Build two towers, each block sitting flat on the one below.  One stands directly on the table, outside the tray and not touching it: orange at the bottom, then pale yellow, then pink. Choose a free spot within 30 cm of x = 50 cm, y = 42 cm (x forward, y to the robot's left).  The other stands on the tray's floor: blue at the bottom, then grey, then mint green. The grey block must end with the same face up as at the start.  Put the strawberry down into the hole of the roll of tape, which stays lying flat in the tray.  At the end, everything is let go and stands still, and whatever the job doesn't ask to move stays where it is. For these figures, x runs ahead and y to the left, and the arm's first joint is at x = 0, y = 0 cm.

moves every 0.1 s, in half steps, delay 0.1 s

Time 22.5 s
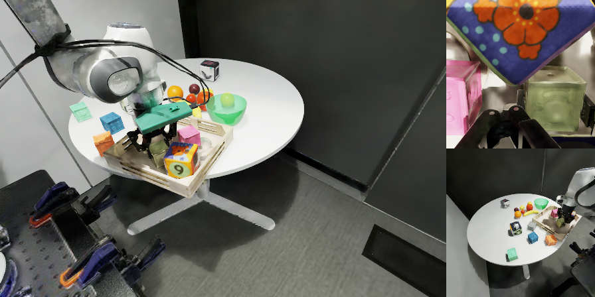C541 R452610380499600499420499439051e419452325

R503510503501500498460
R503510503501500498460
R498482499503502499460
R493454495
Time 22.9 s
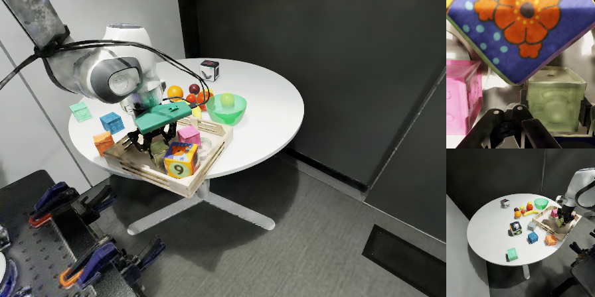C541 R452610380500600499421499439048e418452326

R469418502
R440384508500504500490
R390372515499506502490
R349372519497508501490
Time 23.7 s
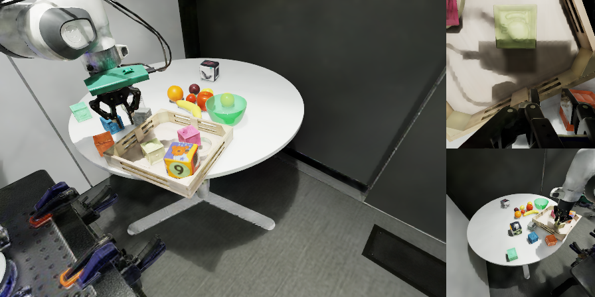C541 R426590392501600502418502443025e402442316

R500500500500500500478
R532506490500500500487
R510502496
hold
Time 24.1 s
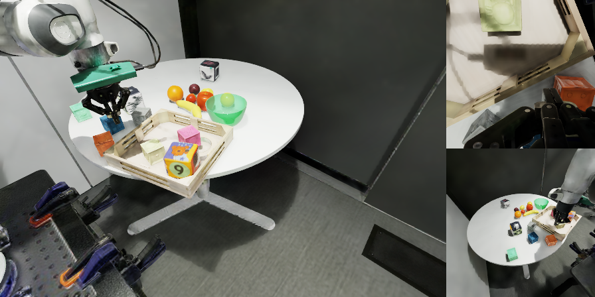C541 R422590393502600502417503444000e400441315

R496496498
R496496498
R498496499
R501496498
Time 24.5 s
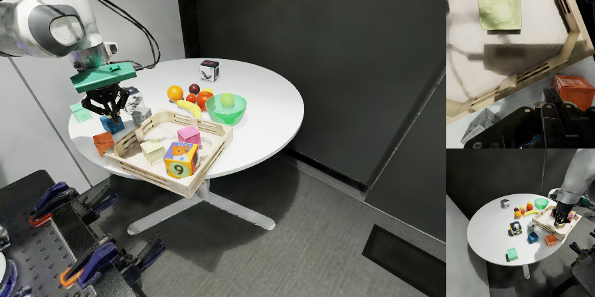C541 R422590393501600502417503444000e400441315

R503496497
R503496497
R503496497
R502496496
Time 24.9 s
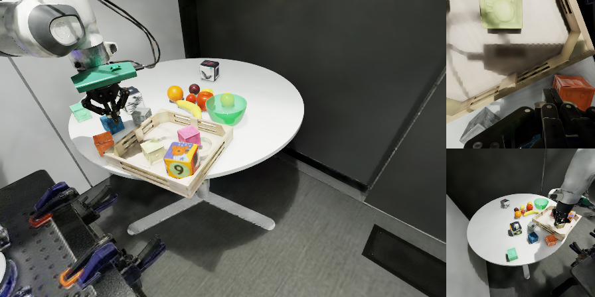C541 R422590393501600502418503443000e400441315

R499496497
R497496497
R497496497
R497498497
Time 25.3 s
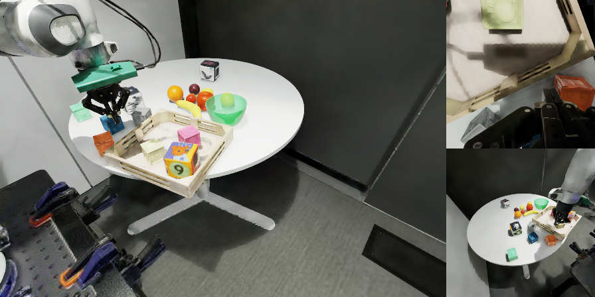C541 R422590393501600503418503443000e400441315

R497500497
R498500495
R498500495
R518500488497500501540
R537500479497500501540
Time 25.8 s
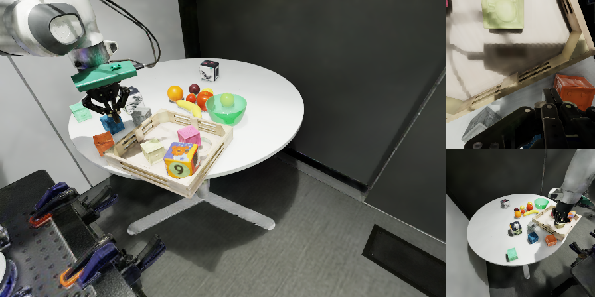C541 R422589393501600503418503443001e400441315

R575500466497496503540
R604500454495494502540
R618500452495492502540
R617502453495492502540
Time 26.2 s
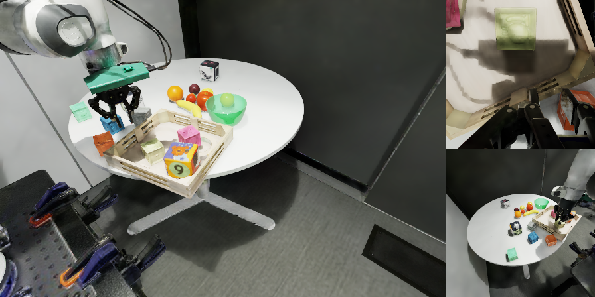C541 R432589389501600502419501441032e403441313

R594504468497494503540
R571508480497494501539
R542510494497496501531
R520512504497496501522
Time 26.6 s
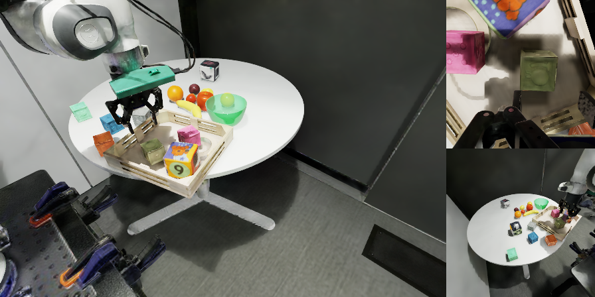C541 R446589382501600501421501439066e406441312

R510512508497498501514
R507512509497498501505
R507512509
R507512509
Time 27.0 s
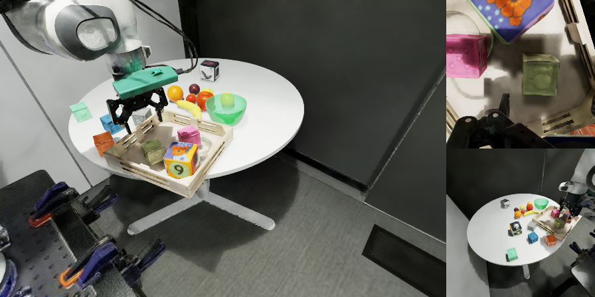C541 R447589381501600500421501439084e407441312

R505510509
R506508507
R503506503
hold
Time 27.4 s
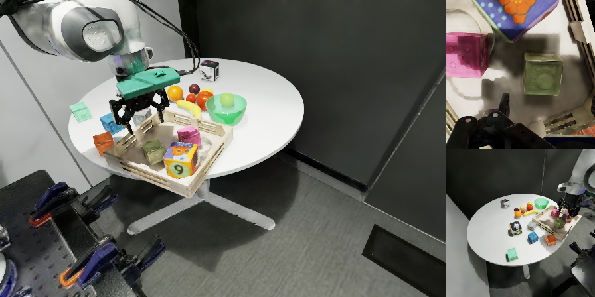C541 R448590383500600500421500438084e408442313

hold
R502496496
R502496496
R502496496
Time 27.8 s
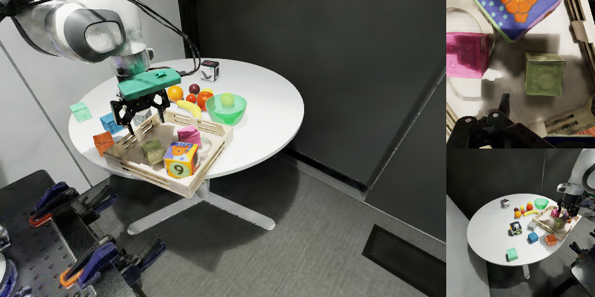C541 R448591383500600499421499438084e408442314

R501496498
R499496497
R499496497
R499496497
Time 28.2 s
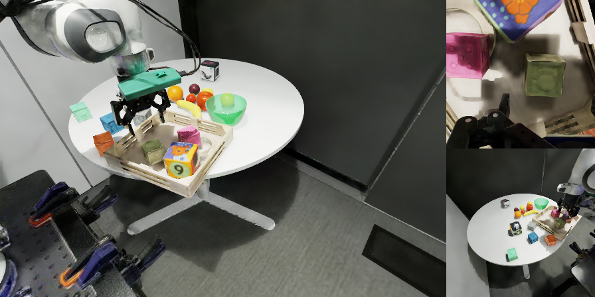C541 R448591383500600499422500438084e409443314

R499496497
R501522498
R502548496
R502576496
R502600501502504501500
R501602507
R502598512
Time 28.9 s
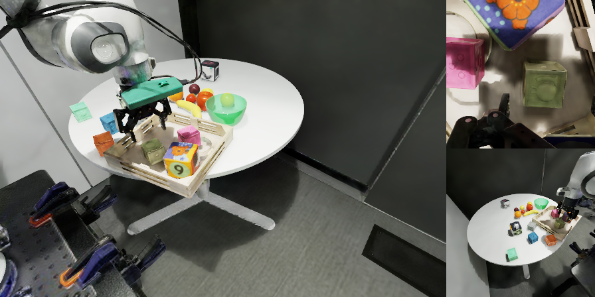C541 R448598381500600498422499437084e411445318

R501578513
R503560514
R503540514505504498500
R503526514505504498500
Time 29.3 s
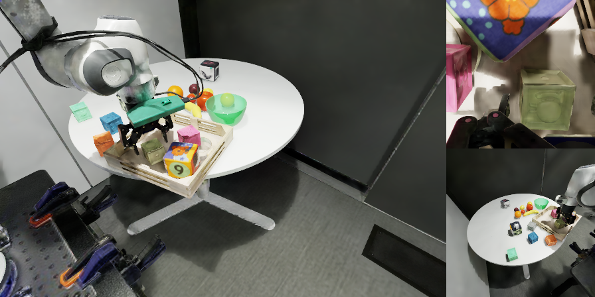C541 R448608380499600497422498438084e416450324

R503516514505504498460
R503512514505502498460
R503512514505502498460
R503512514505502498460
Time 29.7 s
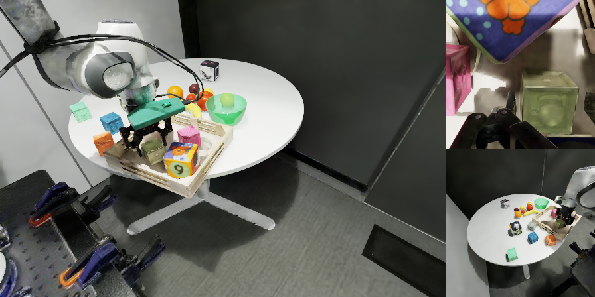C541 R448609380499600498422498438068e417451325

R502512510503502499460
R501512507502502501460
R502510505502502501460
R502510505502502501460
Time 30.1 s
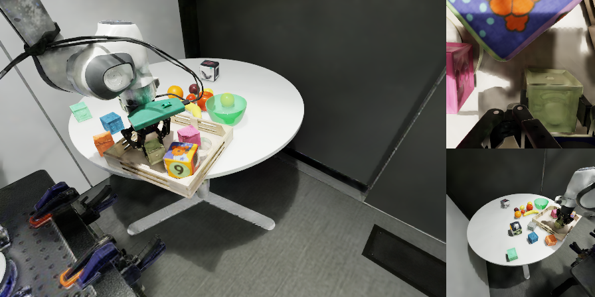C541 R448609381500600499421499438048e417451325

R502510505502502501460
R502510505
R502510505
R502510505
R500510504
R498484499
R493458495
R471422501
R448388504500504500490
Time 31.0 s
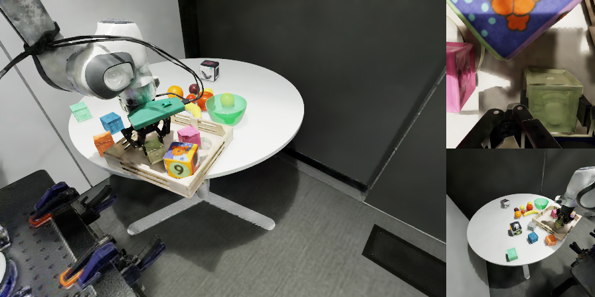C541 R448608382500600500421500438048e416450324

R401374509499508502490
R364372508497510503490
R333392511497510503490
R319414509497510503490
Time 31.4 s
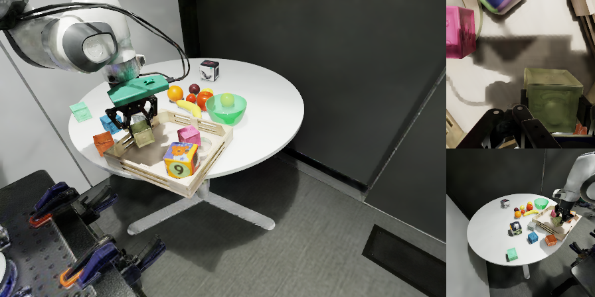C541 R437594388501600501420501440048e408444318

R329446509497510503490
R346470510497510503490
R390506504495508502490
R425534499495508502490
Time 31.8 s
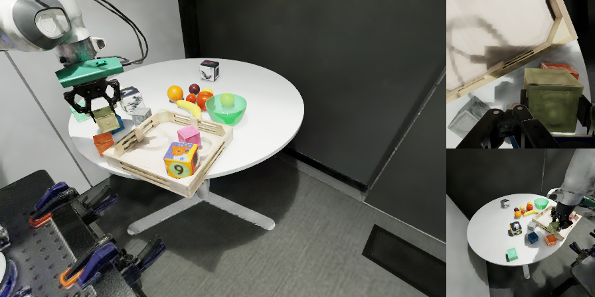C541 R412587394501600502418502443048e397440313

R463546489495504502490
R485552485
R496538488
R502522490
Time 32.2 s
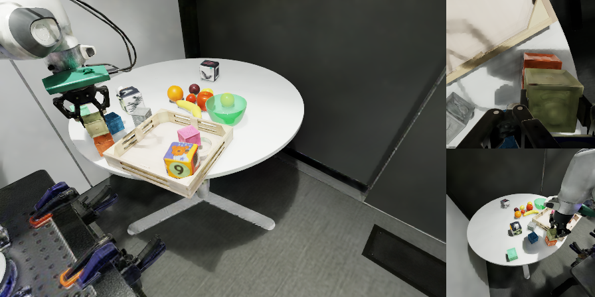C541 R405593394500600500417500445048e397442317

R503506493
R504496495
R503494497
R504494495
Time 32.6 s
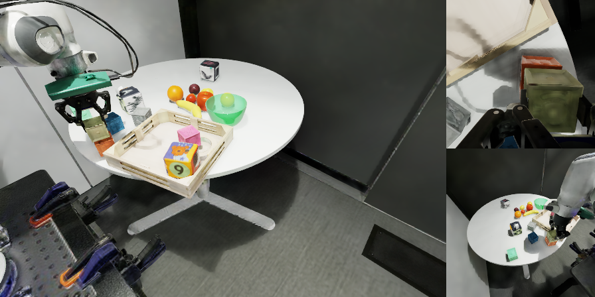C541 R404595393499600500416500445048e398443319

R504494495
R504494495
R504494495
R504494495
R502494494
R500496494
R499498493
R497500492
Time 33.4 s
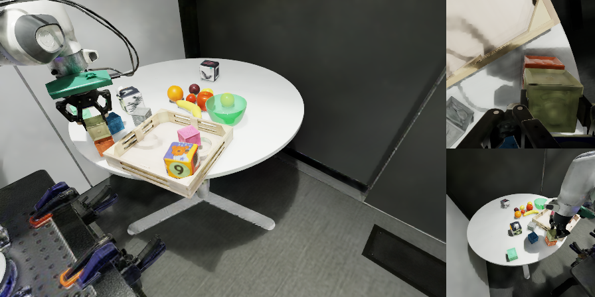C541 R405594394500600501416500445048e398442318

R496500494
R497500497
hold
hold
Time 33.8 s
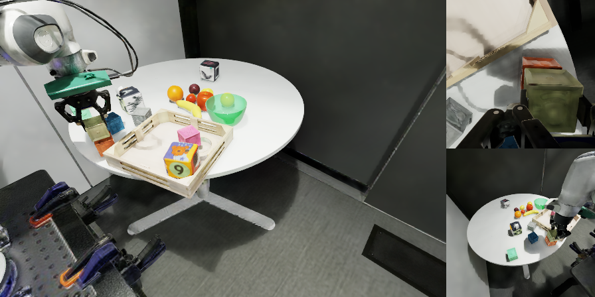C541 R405594393500600500416500445048e398442318

hold
R503506503
R504512506
R504518506
R504522506
R504524506
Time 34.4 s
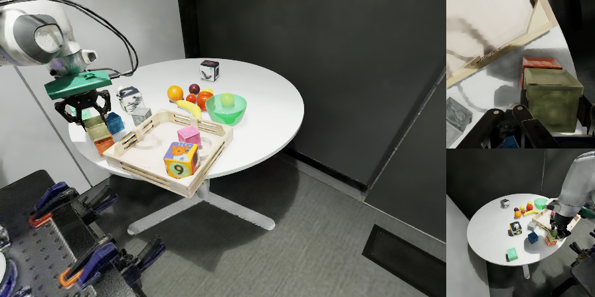C541 R405595393500600500417500445048e398442318

R504522506
R503520508
R504516510
R504516512502504501536
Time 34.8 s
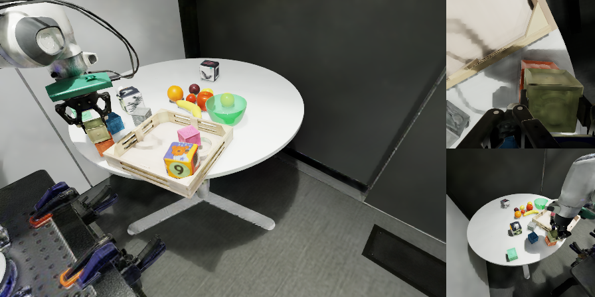C541 R405596392500600499417500444048e399443319

R504518512502504501536
R504518512502504501536
R501516513502504501529
R499488513502502501521
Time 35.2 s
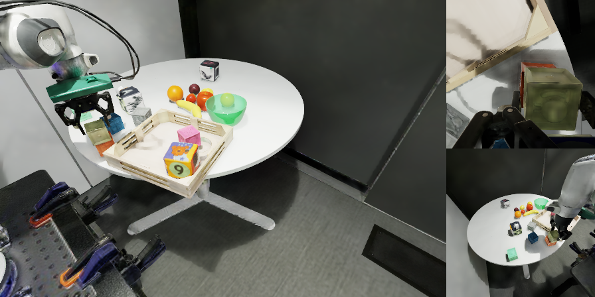C541 R406596391500600499417499445068e399443319

R498462510502502501512
R517426507
R532396500
R579394498499498502500
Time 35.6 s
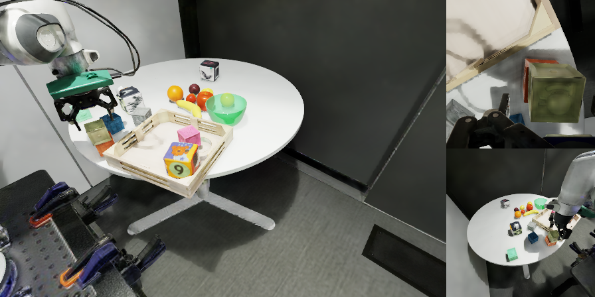C541 R407593393500600500416500445084e398442317

R616402496499496502500
R649432497499494502500
R667460500498494504500
R672482504498492506500
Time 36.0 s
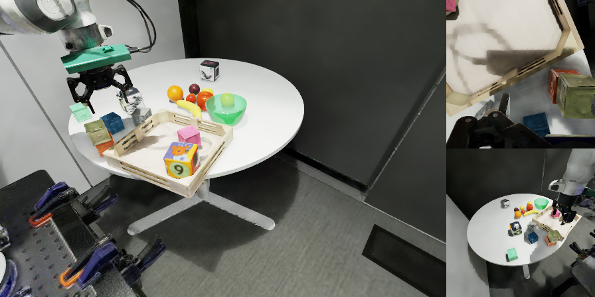C541 R425579393502600501417502444084e397438308

R670492508497492507500
R668502514497492507500
R668506518497492507500
R652524524497492507500
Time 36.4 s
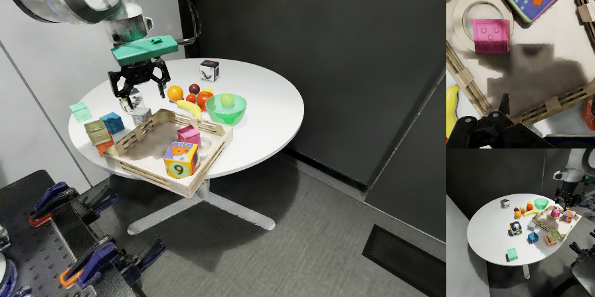C541 R453576392503600501418503442084e405440310

R638542527497492507500
R588558524497494507500
R546568519498494506500
R513554516498494506500
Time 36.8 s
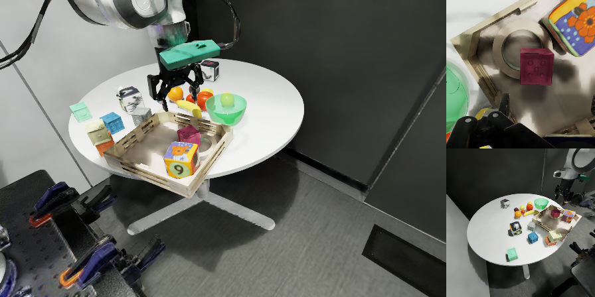C541 R472580393502600500419501441084e415445316

R502532516501494503500
R501512518
R502500516
R500498515
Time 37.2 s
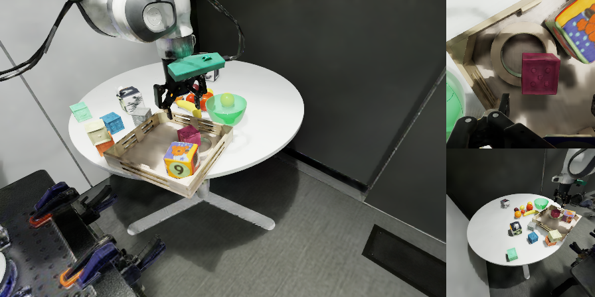C541 R473586393500600499419499441084e419448319

R498498514
R497500512
R496502509
R497504507
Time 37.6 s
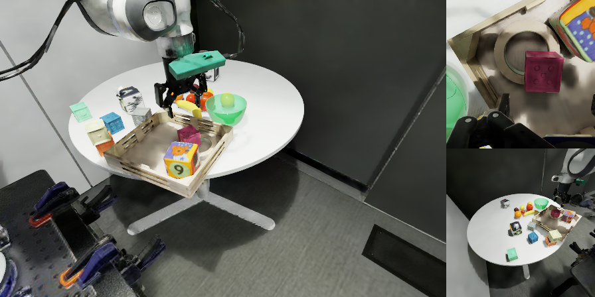C541 R474585394500600500420500439084e419448319

R498504506
R498504504
hold
hold
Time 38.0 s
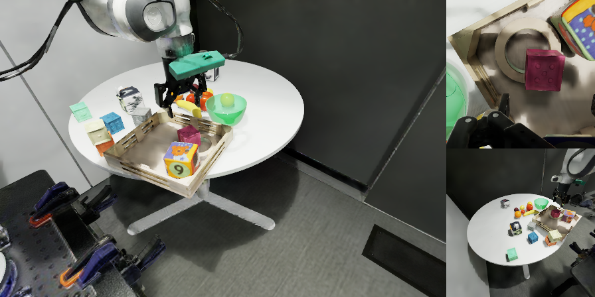C541 R473586395500600500421500439084e419448319

hold
hold
hold
R500526500
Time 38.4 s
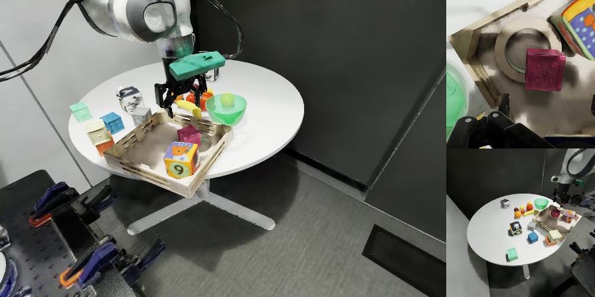C541 R473586395500600500421500439084e419449320

R503552499
R503578499
R503596499
R505592498
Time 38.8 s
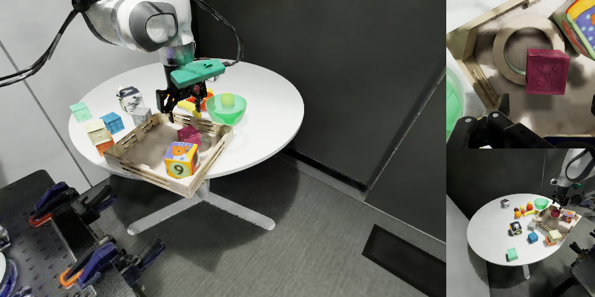C541 R473592395499600501421500439084e422451322

R509582499
R510558498
R508542497
R508522497
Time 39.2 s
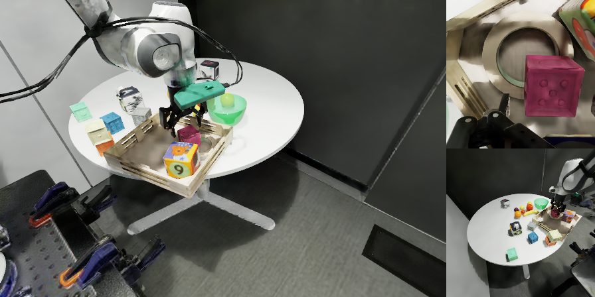C541 R472604395498600501420499440084e426457327

R508508497
R509500495495500496460
R509498495495500496460
R507498494497500497460
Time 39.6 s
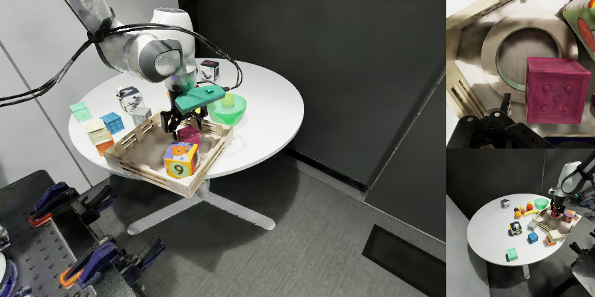C541 R473606395498600501420499439077e427459328

R502498494496500498460
R500500496498502499460
R500500496498502499460
R500500496497500501460
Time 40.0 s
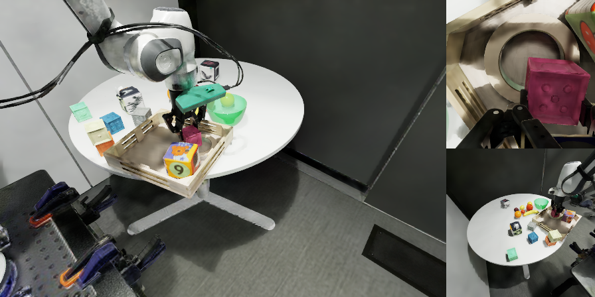C541 R474606395500600500421500439049e427459328

R500500496497500501460
R500500496499500502460
R500500496
R500500496
R500500496
R500500496
R495476491
R490452487
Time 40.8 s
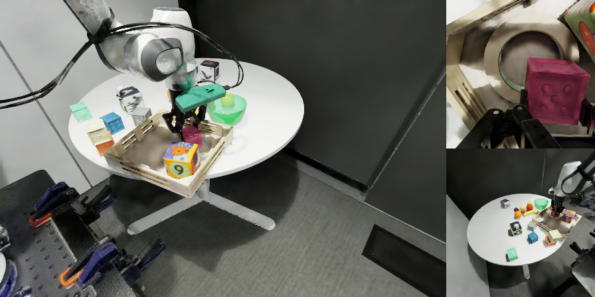C541 R474606395500600500420500440048e427458328

R488412488
R483376493
R454358496
R428356496504502500490
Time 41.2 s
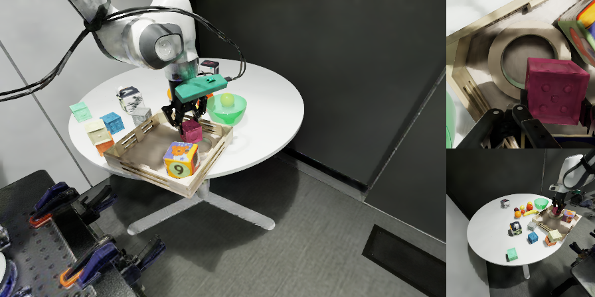C541 R474597394500600498420499440048e424454324

R383374495
R352392492504506502490
R324418490504506502490
R312434489504506502490
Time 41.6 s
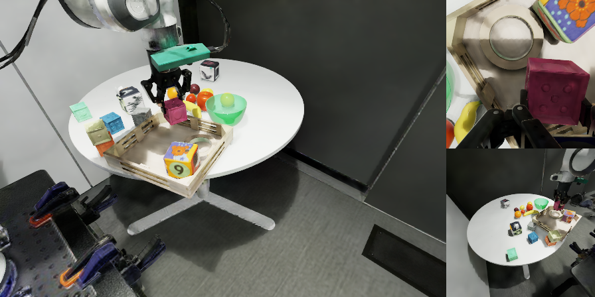C541 R462580395500600498420499440048e413444316

R309450490504508502490
R311460491504508502490
R316470490504508502490
R322474491504508502490
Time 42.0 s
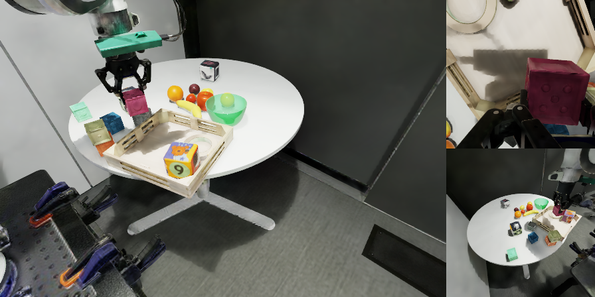C541 R435574396500600498419499442048e400439309

R338488493504508500490
R354500496504508500490
R393524497504506500490
R426544500506506502490
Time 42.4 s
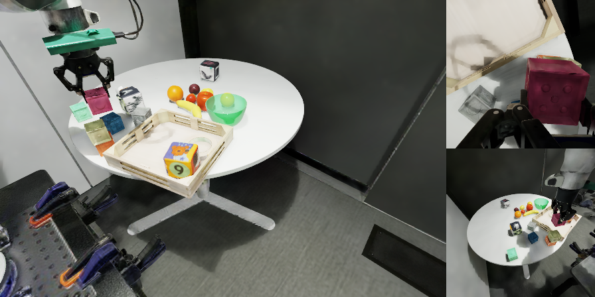C541 R411573395500600497417499444048e392437305

R461550499506504502490
R483552499506504500490
R492540503506502500490
R494524508506500500490
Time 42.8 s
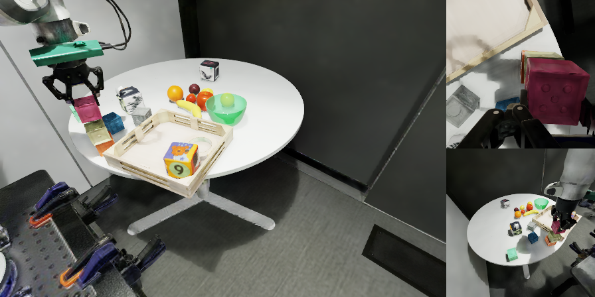C541 R405579394500600496416498445048e392437307

R496512509507500499490
R497504512507500499490
R499502513507500499490
R497502512507500499490
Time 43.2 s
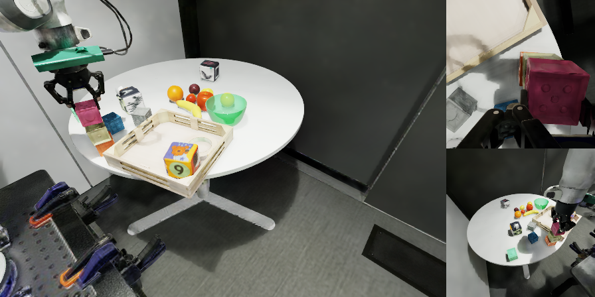C541 R405581394499600496416498445048e393438308

R497502507507500499490
R497504503
R496504498
hold
